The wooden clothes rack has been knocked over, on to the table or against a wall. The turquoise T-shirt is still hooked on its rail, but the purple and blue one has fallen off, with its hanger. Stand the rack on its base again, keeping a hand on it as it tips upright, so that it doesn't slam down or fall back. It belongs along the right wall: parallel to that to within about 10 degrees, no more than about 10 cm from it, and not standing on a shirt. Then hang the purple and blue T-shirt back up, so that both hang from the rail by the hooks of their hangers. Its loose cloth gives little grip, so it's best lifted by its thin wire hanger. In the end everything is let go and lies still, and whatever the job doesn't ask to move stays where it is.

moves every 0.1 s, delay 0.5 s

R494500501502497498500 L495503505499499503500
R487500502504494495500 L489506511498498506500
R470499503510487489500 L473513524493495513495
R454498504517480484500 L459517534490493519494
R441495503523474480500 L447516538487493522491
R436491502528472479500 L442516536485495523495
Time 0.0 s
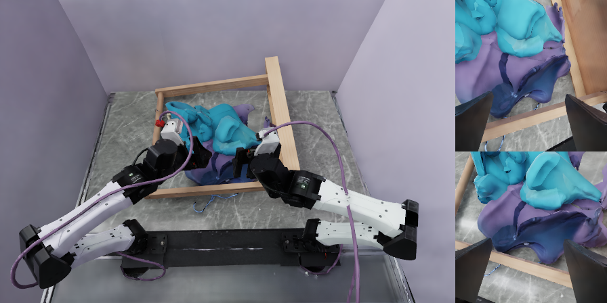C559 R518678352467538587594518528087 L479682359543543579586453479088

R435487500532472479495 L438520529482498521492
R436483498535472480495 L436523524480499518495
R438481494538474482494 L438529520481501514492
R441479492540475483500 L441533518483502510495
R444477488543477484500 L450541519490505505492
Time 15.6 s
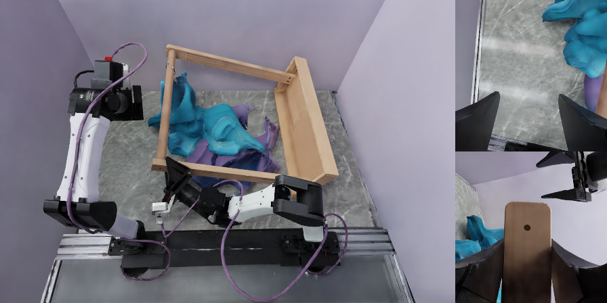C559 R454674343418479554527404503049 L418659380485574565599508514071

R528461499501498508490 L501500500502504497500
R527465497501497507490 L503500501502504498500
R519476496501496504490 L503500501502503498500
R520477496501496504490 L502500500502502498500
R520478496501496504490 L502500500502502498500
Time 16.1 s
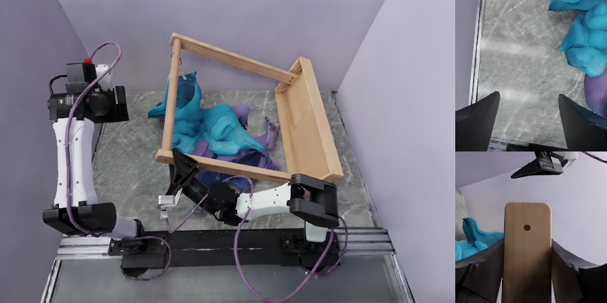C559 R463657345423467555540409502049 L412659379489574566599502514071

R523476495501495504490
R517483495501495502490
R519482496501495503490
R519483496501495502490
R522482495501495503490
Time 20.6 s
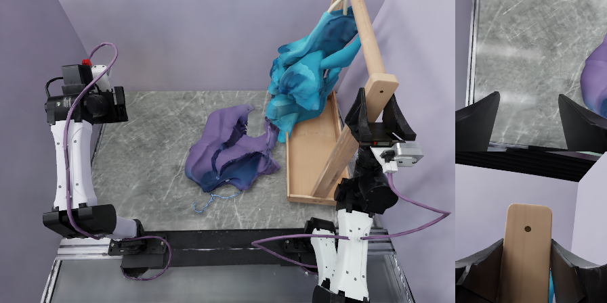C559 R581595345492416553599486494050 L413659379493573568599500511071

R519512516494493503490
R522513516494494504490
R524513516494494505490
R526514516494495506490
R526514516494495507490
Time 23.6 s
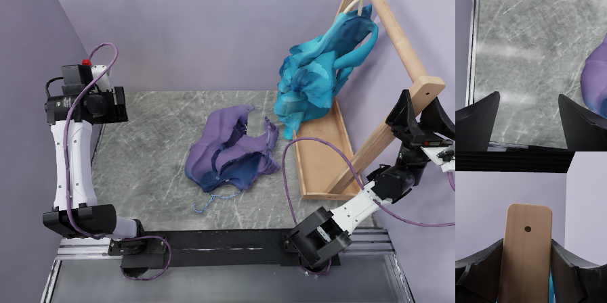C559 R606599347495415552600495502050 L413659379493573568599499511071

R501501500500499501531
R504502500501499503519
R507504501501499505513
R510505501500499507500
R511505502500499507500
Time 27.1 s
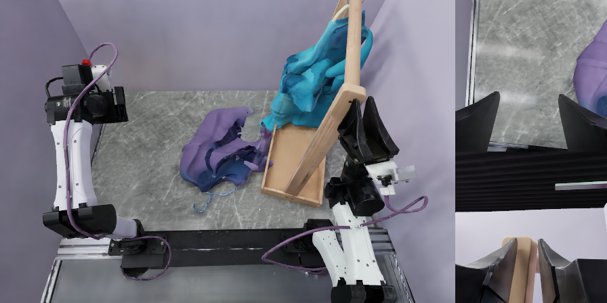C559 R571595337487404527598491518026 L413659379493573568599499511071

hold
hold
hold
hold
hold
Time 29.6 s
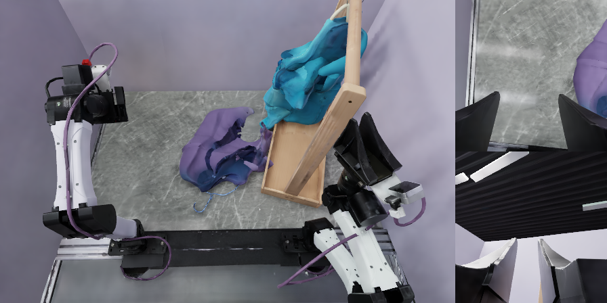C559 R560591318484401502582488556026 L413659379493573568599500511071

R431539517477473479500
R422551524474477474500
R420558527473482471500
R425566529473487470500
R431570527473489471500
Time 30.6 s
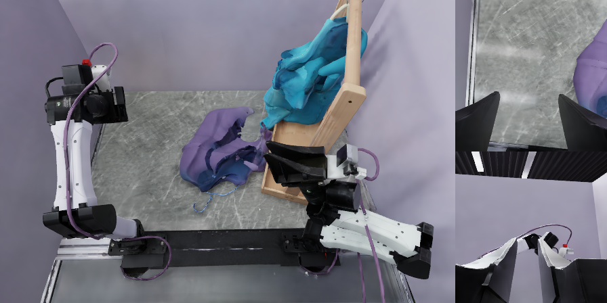C559 R519613319443421520520510597026 L413659379493573568599500511072

R477586527472505475500
R486588528471508474506
R493588529470511474506
R503585529469515475508
R512579530470518476500
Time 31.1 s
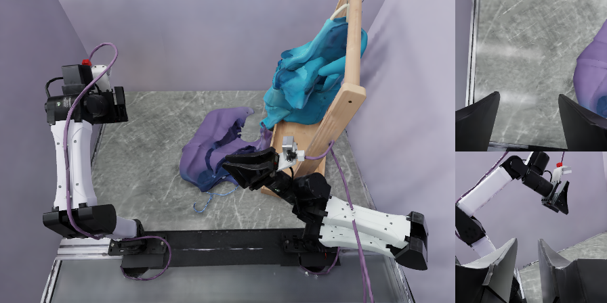C559 R498647329416464540528535589026 L413659379493573568599500511072

R521569530471522477505
R526559530473525478500
R534551527475527479505
R539548525477529479500
R548542522478531478505
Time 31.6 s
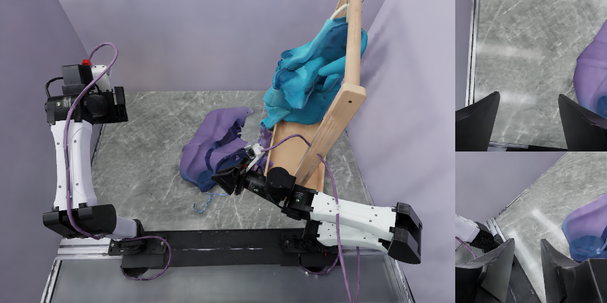C559 R495685338419520555557548566035 L413659379493573568599500511072

R552537519480533477500
R557527516483534477500
R561521513485535475500
R561513510488533476500
R559506508490531477500
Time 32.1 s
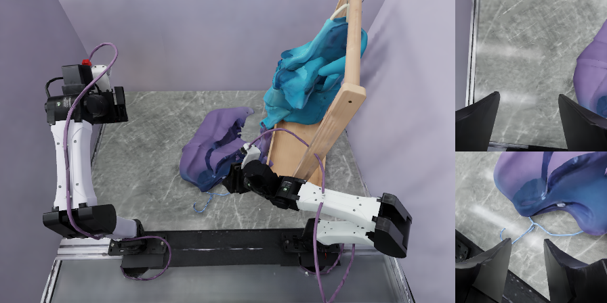C559 R507707344449561561586539533041 L413659379493573568599500511072

R547501506495525483500
R536497505498519487500
R521495506501512493500
R511494508503508497500
R505494510505506501500
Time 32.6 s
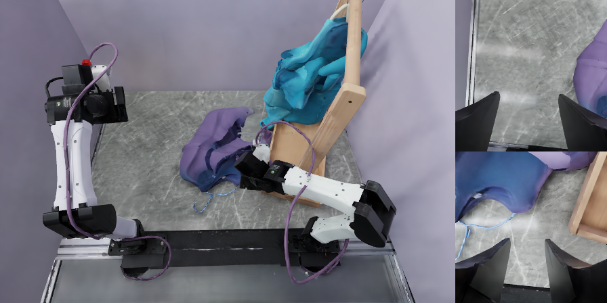C559 R528717347500585552599506490043 L413659379493573568599500511072

R501494510506505502500
R500494511506504503500
R499494512506504503500
R499494511506503503500
R497494509505502503500
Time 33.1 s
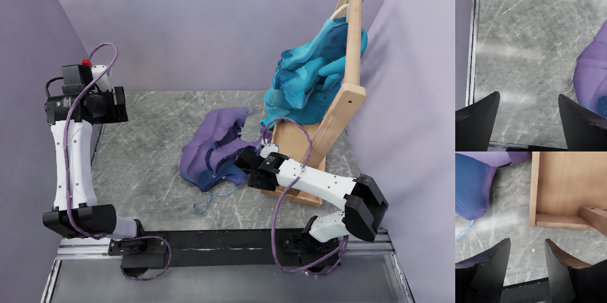C559 R536718346515587547598494480043 L413659379493573568599500511072

R496495506504501503500
R496496504503500502500
R497497502
R498498501
hold
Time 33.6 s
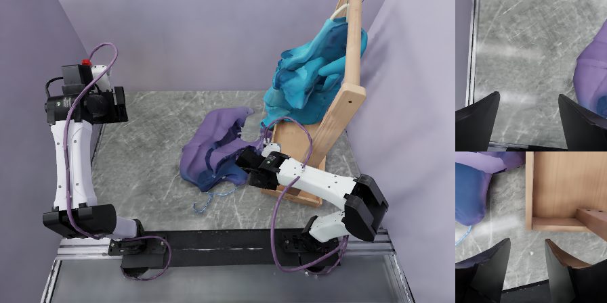C559 R536717348516586549597495477043 L413659379493573568599500511072

hold
hold
R502503503
R504506506
R508513514499500501500
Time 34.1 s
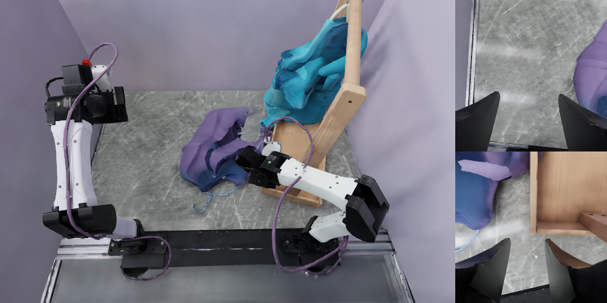C559 R536716349515584552597498476043 L413659379493573568599500511072

R512520518
R511521513
R507526507496496499495
R502527503496495499495
R502531502495496499500
R502531500495496498495
R501528499495496499495
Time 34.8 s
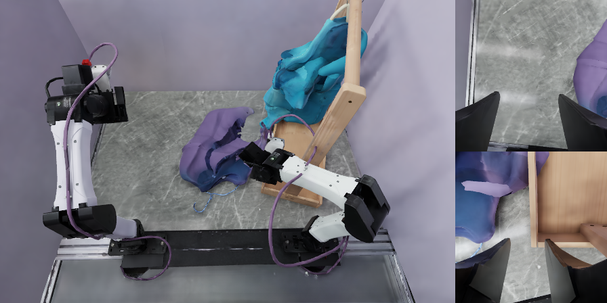C559 R539717355516583554596501471043 L413659379493573568599500511072

R500525497495496499500
R501523496495496499500
R501522496495497499500
R502523495494497498500
R502523494494497498500
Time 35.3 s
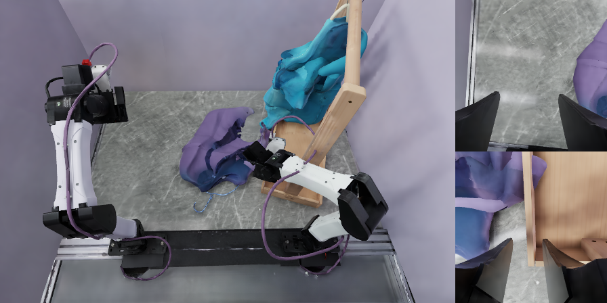C559 R539723359515582555596501472034 L413659379493573568599500511072

R503521493494496498484
R503519492494496498484
R503516492494496498489
R501514492495497499500
R501515492495497499500
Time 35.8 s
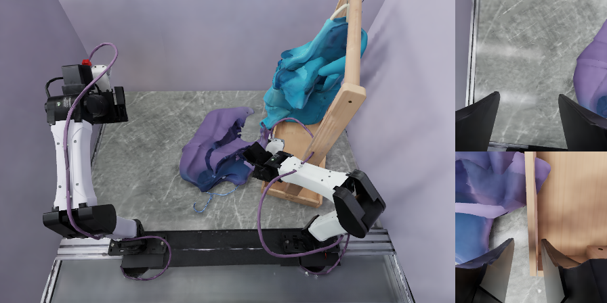C559 R539726360515582555596502472033 L413659379493573568599500511072

R501515492495497499500
R501513492495497499482
R501508494496498499482
R499503497498499500490
R499503497498500501491
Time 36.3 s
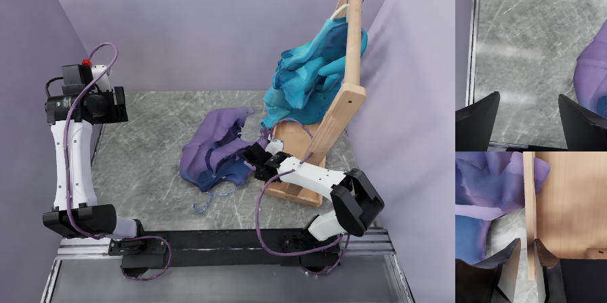C559 R540728360515583554596501473018 L413659379493573568599500511072

R498503498498500501491
R498503497498500501491
R498503497
R498503498
R499503497
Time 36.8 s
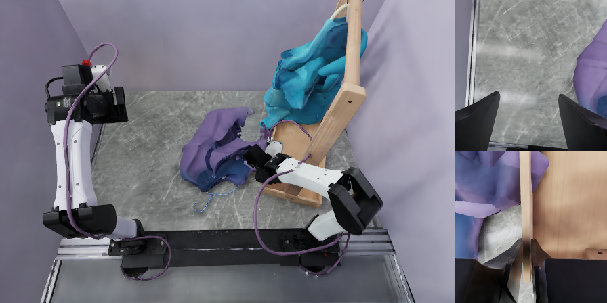C559 R540730359515584552597499475010 L413659379493573568599500511072

R499503497
R498503497
R499503497
R499503498
R499503498
R500500497498499502491
R501497496498499503491
R504492494498498505491
R506487492499498506491
R512484490499498507491
R514481490500497508491
R517480491501496508491
R519480493503495508491
R523482494504495506491
R526486495504494505491
R529488496505493504491
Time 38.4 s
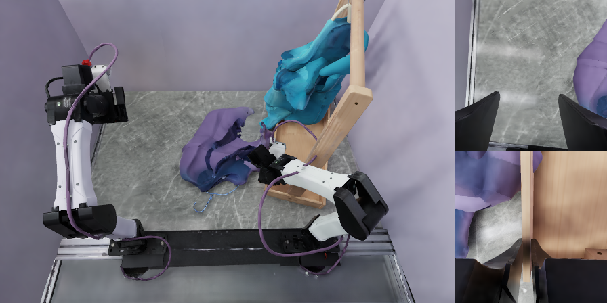C559 R545729355511587549598499479010 L413659379493573568599500511072

R530489496505493503491
R531488497505493503491
R530487498506493503491
R530488500506493502491
R528489501506493502491
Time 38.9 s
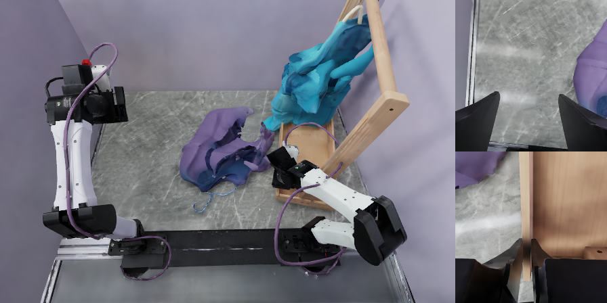C559 R555728350504588548599503486010 L413659379493573568599500511072

R519489504506494502491
R515490506507495501491
R511491507507495501491
R509491508508496501491
R507492510508497500491
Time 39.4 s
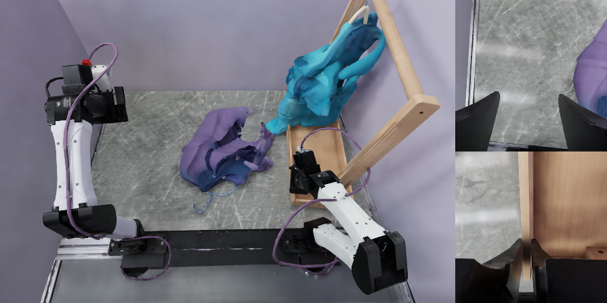C559 R569728345498588547600505495010 L413659379493573568599500511072

R504493511509498500491
R502493513509498500491
R501494513509499500491
R501497513509499499491
R501499513508499499491
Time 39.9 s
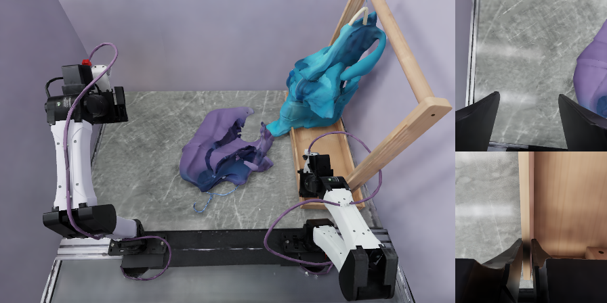C559 R576730342497589545600503501010 L413659379493573568599500511072

R501500513508499498491
R501501513507499498490
R501500513507499498490
R502500513507499498491
R502500513507499498491
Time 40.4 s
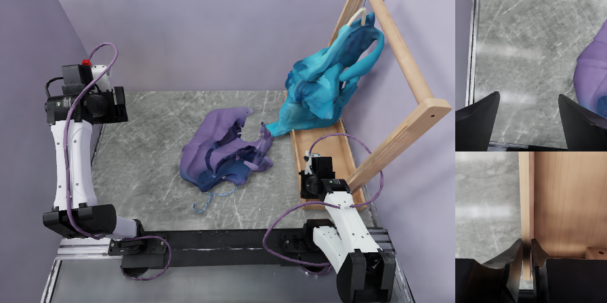C559 R576730342497588548600502501010 L413659379493573568599500511072

R502500513507499498491
R502500513507499498491
R502500513507499498491
R502500513507499498491
R502500513507499498491
R502500513507499498527
R502500513507499498527
R502500513506499498524
R501497509504500499500
R501497506
R501498502
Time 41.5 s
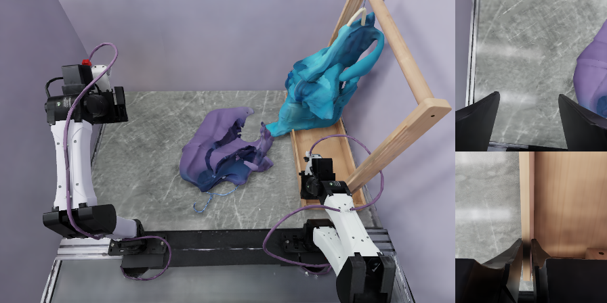C559 R576730342497587550600502502023 L413659379493573568599500511072

hold
R500495499
R500490499
R500479500500500500500
R499467501501500500500
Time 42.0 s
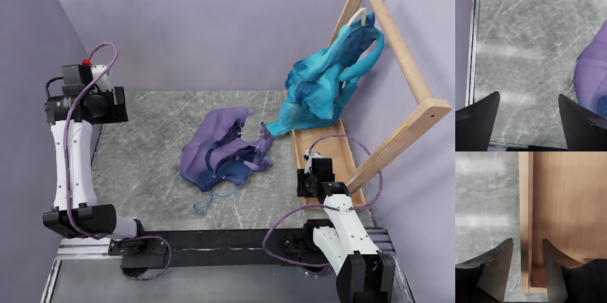C559 R576730346498584554600501502036 L413659379493573568599500511072

R498458503503499500500
R496455501503498500500
R486453502505491499500
R477452504507484497500
R465462507507475494500
R459472510507470492500
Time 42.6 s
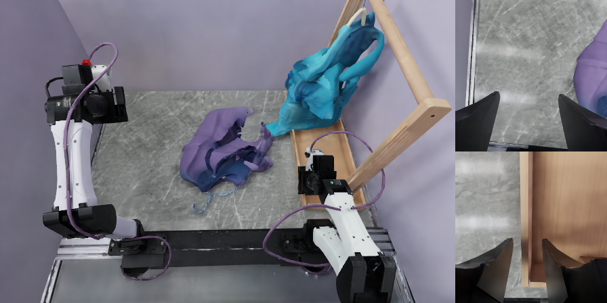C559 R576721348498582557600500502036 L413659379493573568599500511072

R457486510506468489500
R458492512506467488500
R458495514508467488500
R458494516511466488500
R455493515513465489500
